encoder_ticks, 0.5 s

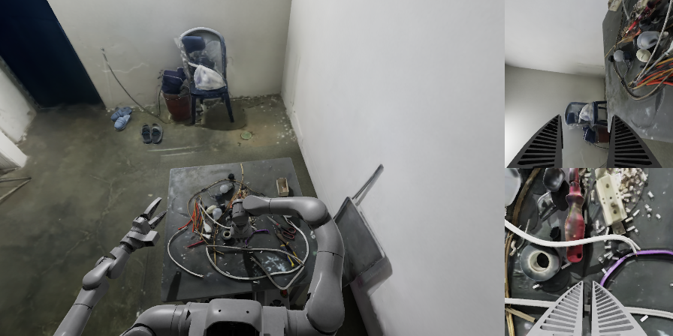R joints 26 -15 -120 -92 172 -18 -58, 437 23 30, 3 1 -100, 10 -100 -1, 11. L joints 132 56 -41 -113 22 -17 2, 508 411 222, 94 -27 -22, -25 -6 -97, 79. Camera -83 -39 1281, 63 1 -78, 4 -100 1
2339,1875,679,1006,4009,1840,1385,11,3549,2688,1584,765,2297,1860,2069,79

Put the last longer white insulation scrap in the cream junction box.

2350,1855,644,992,3991,1833,1417,11,3549,2688,1584,765,2297,1860,2069,80
